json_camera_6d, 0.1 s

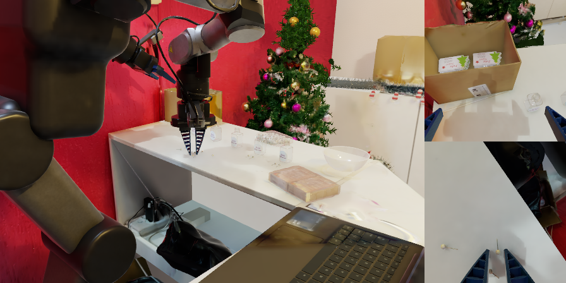R -54 25 1101, 1 95 31, -99 6 -16, 15. L -160 -205 1274, 64 39 66, 62 24 -75, 101. Camera 383, 0 -95 -31
{"right": {"position": [-0.054, 0.025, 1.101], "rotation": [0.169, 0.305, -0.937, -0.986, 0.058, -0.158], "gripper": 0.015}, "left": {"position": [-0.160, -0.205, 1.274], "rotation": [0.451, -0.888, 0.089, 0.620, 0.240, -0.747], "gripper": 0.101}}

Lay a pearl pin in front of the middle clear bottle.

{"right": {"position": [-0.055, 0.032, 1.103], "rotation": [0.169, 0.305, -0.937, -0.986, 0.058, -0.159], "gripper": 0.009}, "left": {"position": [-0.160, -0.205, 1.274], "rotation": [0.451, -0.888, 0.089, 0.620, 0.240, -0.747], "gripper": 0.101}}
